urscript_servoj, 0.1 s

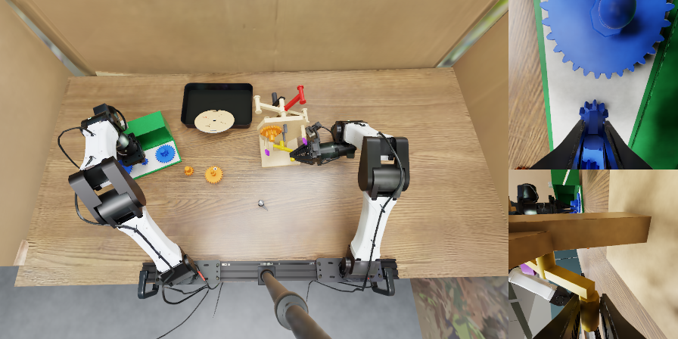R joints -1 134 84 -64 -76 -24, 367 -94 64, -7 97 -23, 1 -23 -97, 15. L joints 27 125 98 -64 0 -91, 374 438 46, 0 -1 -100, 89 45 0, 16. Camera 33 34 893, 33 1 -94, -1 -100 -1
servoj([-0.0259, 2.3405, 1.4656, -1.1103, -1.3281, -0.4130]) # right
rq_move(213) # right
servoj([0.4659, 2.1901, 1.7155, -1.1085, -0.0010, -1.5909]) # left
rq_move(211) # left

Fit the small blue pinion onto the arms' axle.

rq_move(255) # right
servoj([0.4667, 2.1729, 1.7590, -1.1227, 0.0034, -1.5902]) # left
rq_move(254) # left
